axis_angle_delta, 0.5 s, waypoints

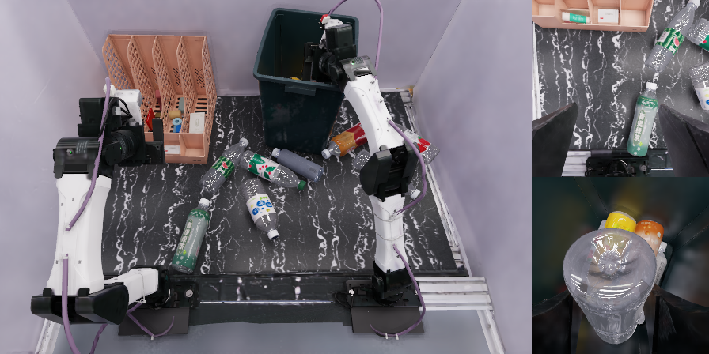R 588 -127 271, 80 25 -54, 19 -97 -15, 55. L 266 307 315, 70 1 -71, 1 -100 0, 88. Camera -178 13 947, 51 0 -86, 0 -100 0

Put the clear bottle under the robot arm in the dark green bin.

right position: -0.1 0.5 -0.2; rotation: -0.30 -0.12 0.95 6.0; gripper: 8.3
left position: 0.0 0.0 0.0; rotation: -0.44 -0.90 0.05 0.1; gripper: 8.9
